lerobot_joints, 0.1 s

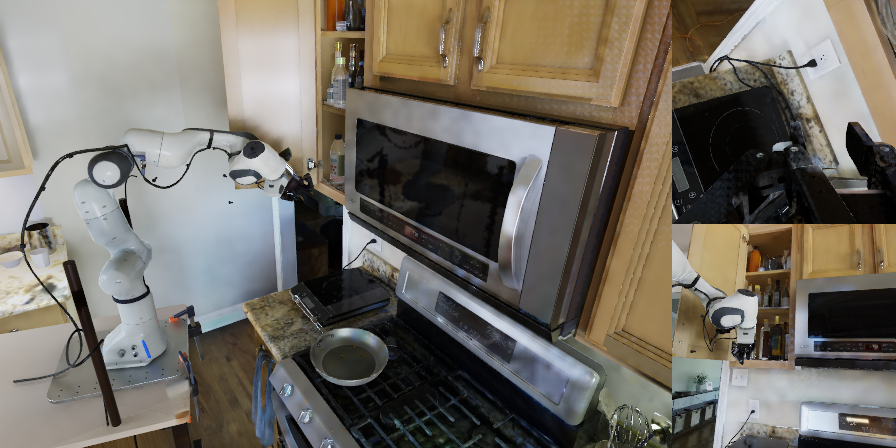R joints -15 -13 16 -121 49 141 67, 631 101 514, 60 43 -67, 79 -23 56, 37. Camera 237 -1375 1078, 30 86 -41, 94 -33 0
{"j1.pos": -14.7, "j2.pos": -12.9, "j3.pos": 16.5, "j4.pos": -121.1, "j5.pos": 48.6, "j6.pos": 141.0, "j7.pos": 66.9, "grip.pos": 42}

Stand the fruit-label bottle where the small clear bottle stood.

{"j1.pos": -14.7, "j2.pos": -7.5, "j3.pos": 12.8, "j4.pos": -112.9, "j5.pos": 58.8, "j6.pos": 130.9, "j7.pos": 68.8, "grip.pos": 42}
